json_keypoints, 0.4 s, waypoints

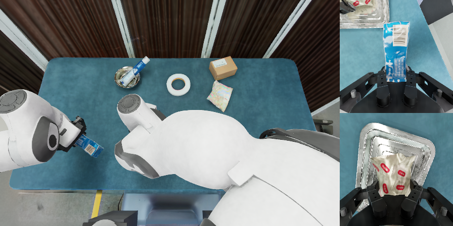R 382 87 37, -6 -7 -100, -29 -95 8, 72. L 364 353 131, -1 0 -100, -85 53 0, 40. Camera 179 -8 831, 38 0 -92, 0 -100 -1
{"right": {"points": [389.9, 95.5, 156.1, 395.6, 131.2, 32.8, 369.4, 43.4, 40.4]}, "left": {"points": [364.3, 353.2, 250.5, 338.3, 368.9, 130.6, 388.8, 337.2, 130.4]}}

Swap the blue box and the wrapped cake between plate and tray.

{"right": {"points": [391.9, 99.1, 145.6, 399.3, 137.1, 23.1, 372.9, 49.2, 28.8]}, "left": {"points": [364.3, 353.2, 250.5, 338.5, 368.8, 130.7, 388.6, 337.3, 130.4]}}
